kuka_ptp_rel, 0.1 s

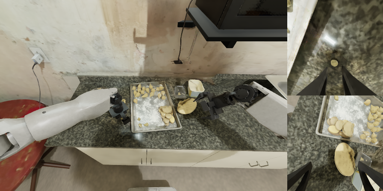R joints -15 -62 24 117 6 -11 69, 491 -231 173, 20 49 -85, 89 26 36, 89. L joints 60 52 -85 -99 -24 -6 74, 532 209 32, 0 0 -100, -58 82 0, 26. Torso joints -81. Base. Head 0 50. Camera 163 62 691, 64 0 -77, -1 -100 -1

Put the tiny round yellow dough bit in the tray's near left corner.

L: PTP_REL {A1 -0.20, A2 -0.25, A3 -0.16, A4 0.52, A5 -0.34, A6 -0.06, A7 -0.46}
L: GRIP(25.6)
